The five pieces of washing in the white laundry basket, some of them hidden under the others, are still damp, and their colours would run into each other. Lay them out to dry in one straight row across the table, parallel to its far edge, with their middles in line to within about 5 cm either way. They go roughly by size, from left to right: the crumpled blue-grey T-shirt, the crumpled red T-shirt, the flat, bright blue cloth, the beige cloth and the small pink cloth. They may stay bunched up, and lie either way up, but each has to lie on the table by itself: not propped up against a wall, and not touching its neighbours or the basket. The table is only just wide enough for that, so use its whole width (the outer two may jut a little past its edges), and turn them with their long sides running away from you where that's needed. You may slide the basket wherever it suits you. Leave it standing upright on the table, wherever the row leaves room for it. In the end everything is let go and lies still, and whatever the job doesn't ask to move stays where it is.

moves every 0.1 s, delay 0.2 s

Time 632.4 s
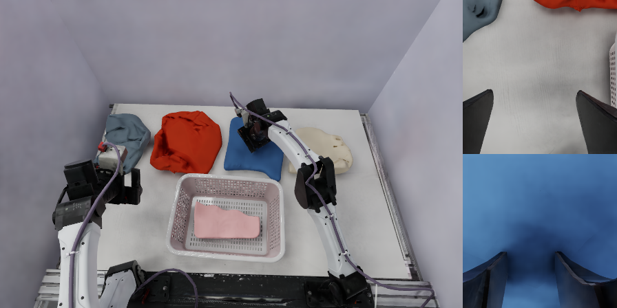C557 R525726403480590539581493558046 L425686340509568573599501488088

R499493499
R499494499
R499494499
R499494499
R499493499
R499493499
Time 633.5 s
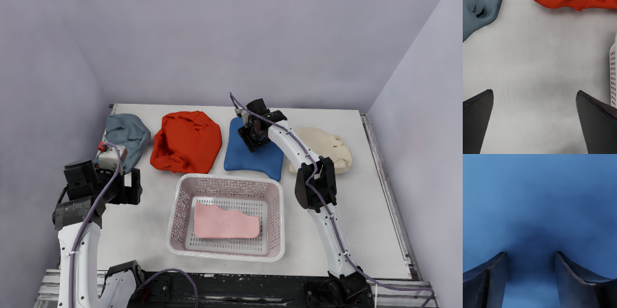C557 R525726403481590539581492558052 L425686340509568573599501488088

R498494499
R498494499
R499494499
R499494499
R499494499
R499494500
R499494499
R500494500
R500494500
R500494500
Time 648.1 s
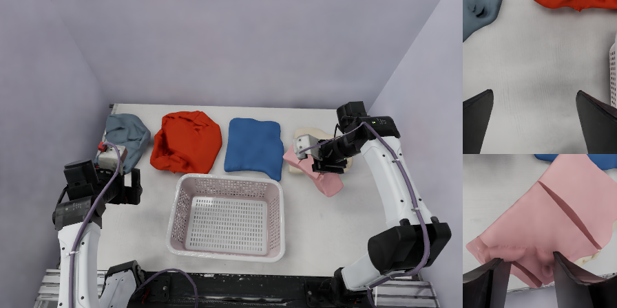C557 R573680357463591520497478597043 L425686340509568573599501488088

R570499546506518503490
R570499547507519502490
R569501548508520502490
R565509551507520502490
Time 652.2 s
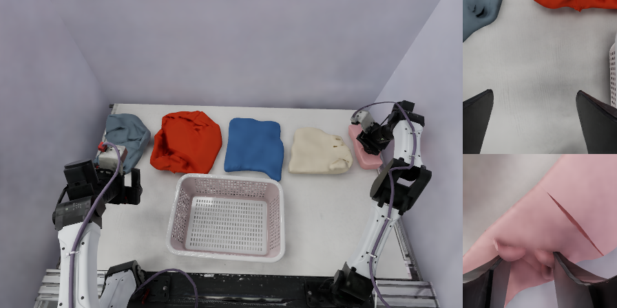C557 R637722402482590539560479577043 L425686340509568573599501488088

R499494498
R499494498
R499494498
R495497498
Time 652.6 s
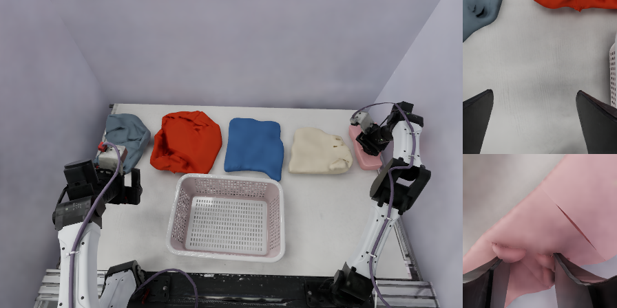C557 R637724402482591538560479577042 L425686340509568573599501488088

R492500498
R489502498
R488504498
R491504498
R491504498
R491504498
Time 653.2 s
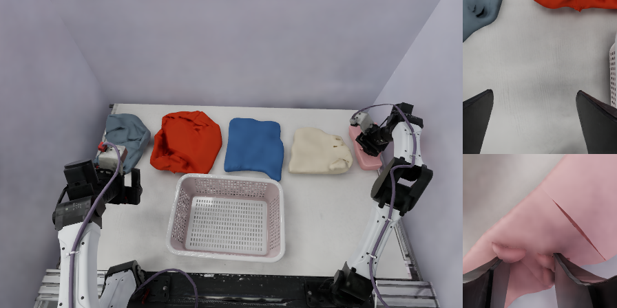C557 R637724402483590540560477577042 L425686340509568573599501488088

R491504498
R490504497
R491504497497500501490
R491504497497500501490
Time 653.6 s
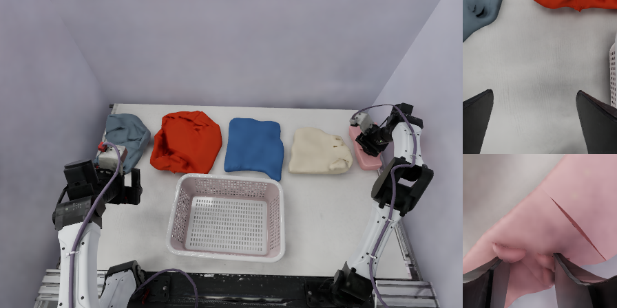C557 R637724402483590541560477577042 L425686340509568573599501488088

R491503497
R491503498
R491503498
R491503498
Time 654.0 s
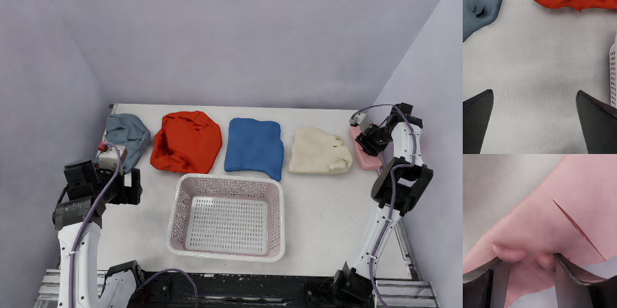C557 R636724402484590540560477576042 L425686340509568573599501488088

R491503498
R492503498
R491503498
R487505498
R483507498
R483507498498500501516
R484507498498499502516
R485507498498499503516
R485509495496499504500
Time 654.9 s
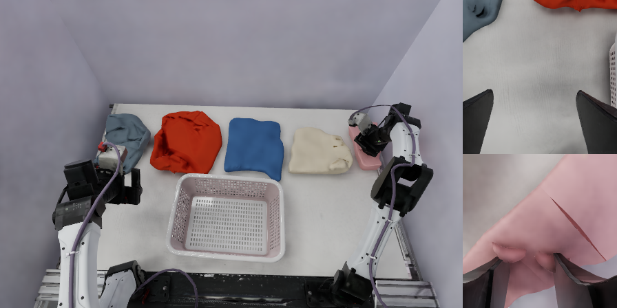C557 R636723402486590541560475576048 L425686340509568573599501488088

R486509495496499504500
R486508495496499504500
R486509495496499504500
R486509495496499504500
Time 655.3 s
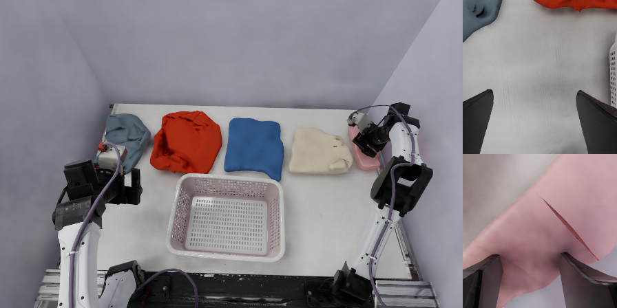C557 R636723403487590542560474575056 L425686340509568573599501488088

R486508495496499504500
R486508495496499504500
R486508495496499504500
R486508495496499504500
R486508495496499504500
R486509495496499504500
R486509495496499504500
R486508495496499504500
R486508495496498504500
R486508495496498504500
R486509495496498504500
R486508495496498504500
R486508495496498504500
R487508495496499504500
R487508495496499504500
R487508495496499504500
R488508495496499504500
R488508495496499504500
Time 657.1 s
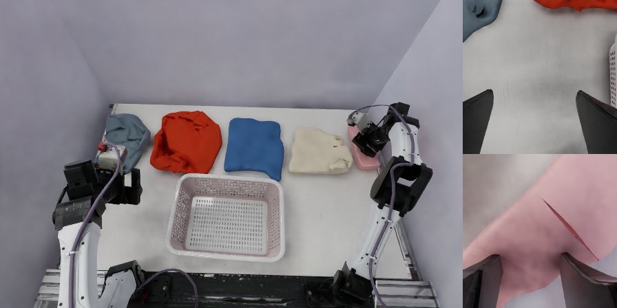C557 R635723403487590542560474575056 L425686340509568573599501488088

R490502496497499504500
R492495497498499503500
R496478496499499503500
R500462497501499502500
R502439492504500501500
R505419491510502499500
R493418474513509500530
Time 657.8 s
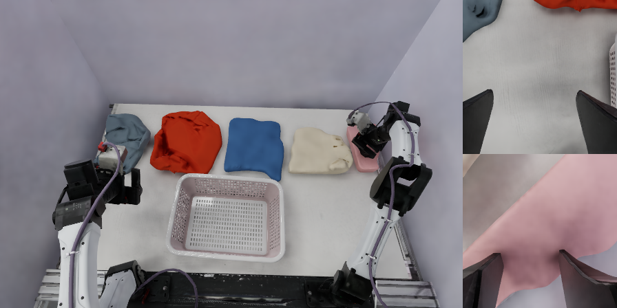C557 R633721399484592536561480577057 L425686340509568573599501488088

R481413459517516501530
R469418447521523503522
R469423455526528502500
R466438463528530503500
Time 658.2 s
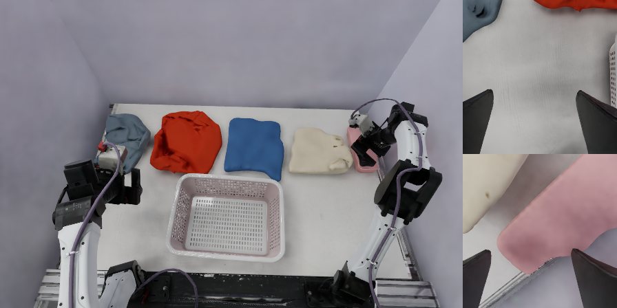C557 R626711383482593532568489572086 L425686340509568573599501488088

R466452465526532505500
R466458464525533508500
R468457462526533510500
R468455463527533512500
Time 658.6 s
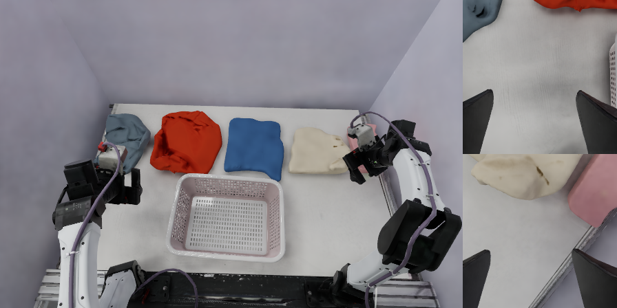C557 R610701361487588545585487551087 L425686340509568573599501488088

R468455463526532513500
R473459472524528513500
R478464478521524512500
R488471489517519510500
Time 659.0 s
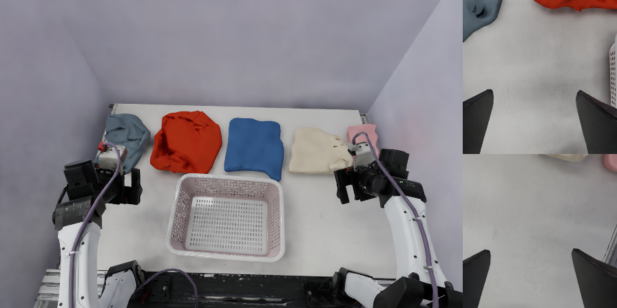C557 R595695342492580559597492524087 L425686340509568573599501488088

R494476496514515507500
R501479504512511504500
R505480509510508501500
R507479512510505499500
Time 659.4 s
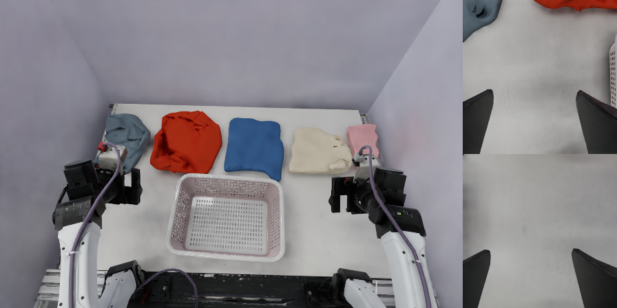C557 R588691335494574567600501508087 L425686340509568573599501488088

R507478514511504498500
R507478515511503497500
R507478515511503497500
R506478515511502497500
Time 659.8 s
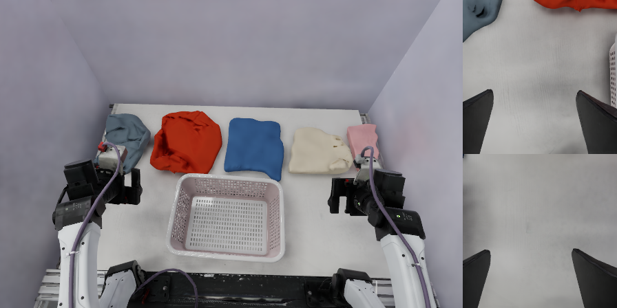C557 R587692334495574567600503504087 L425686340509568573599501488088

R505479514511501497500
R503481512509500498500
R502485509507500499500
R501490506504500499500
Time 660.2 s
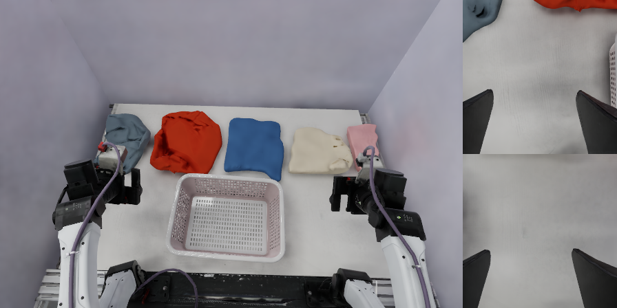C557 R589690335498571570600501502087 L425686340509568573599501488088

R500496502
hold
R500501499
R499502499
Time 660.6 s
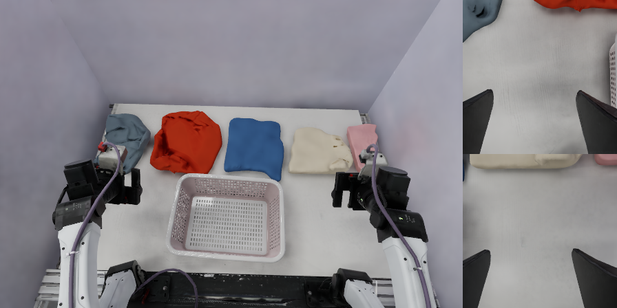C557 R589686338499567574600500502087 L425686340509568573599501488088

R499502499
R499502498
R499502499
R500502499
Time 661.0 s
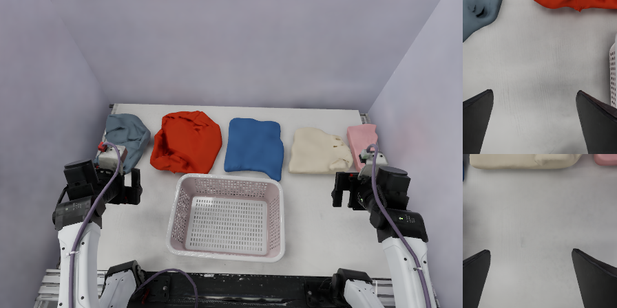C557 R589686338499567574600499502087 L425686340509568573599501488088

R500502499
R500502498
R500502498
R500502499
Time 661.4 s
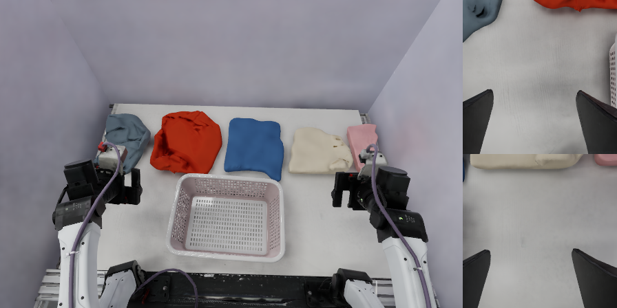C557 R589686338499567574600499502087 L425686340509568573599501488088

R500502499
R500502499
R500502499
hold
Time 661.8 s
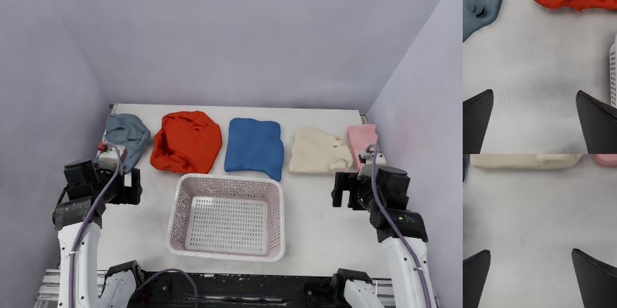C557 R589686338499567574600499502087 L425686340509568573599501488088

done
